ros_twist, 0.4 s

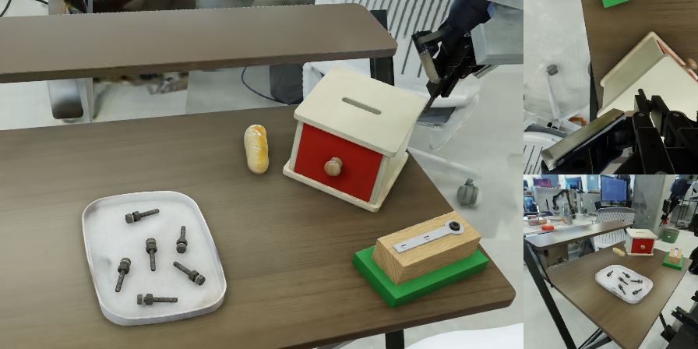R 644 -213 206, 27 2 -96, -10 100 -1, 12. Camera -97 213 690, 74 -22 -63, -17 -98 15

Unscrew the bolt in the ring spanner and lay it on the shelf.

twist: {linear: {x: 0.116, y: 0.033, z: 0.008}, angular: {x: 0.04, y: -0.36, z: 0.03}}
gripper: {position: 0.000}
